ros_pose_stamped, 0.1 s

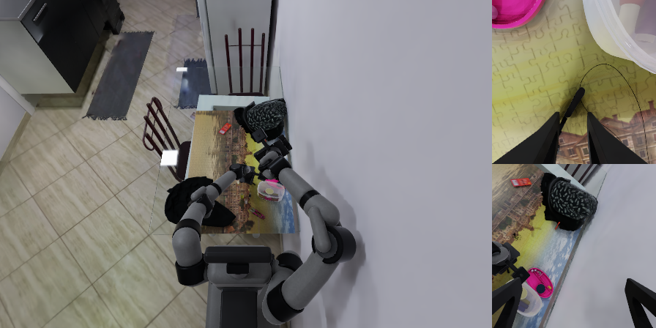R 454 -112 484, 80 0 -60, 37 -79 49, 89. L 528 -36 14, -3 -24 -97, -97 26 -4, 23. Camera -142 -22 1352, 51 1 -86, 2 -100 0
right_pose: {position: {x: 0.4537, y: -0.1123, z: 0.4838}, orientation: {x: 0.846, y: 0.288, z: 0.426, w: 0.143}}
right_gripper: {position: 0.0890}
left_pose: {position: {x: 0.5277, y: -0.0358, z: 0.0143}, orientation: {x: 0.602, y: -0.789, z: 0.086, w: 0.083}}
left_gripper: {position: 0.0234}

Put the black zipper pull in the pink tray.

right_pose: {position: {x: 0.4536, y: -0.1124, z: 0.4835}, orientation: {x: 0.847, y: 0.288, z: 0.425, w: 0.142}}
left_pose: {position: {x: 0.5319, y: -0.0419, z: 0.0237}, orientation: {x: 0.600, y: -0.792, z: 0.088, w: 0.072}}
left_gripper: {position: 0.0240}
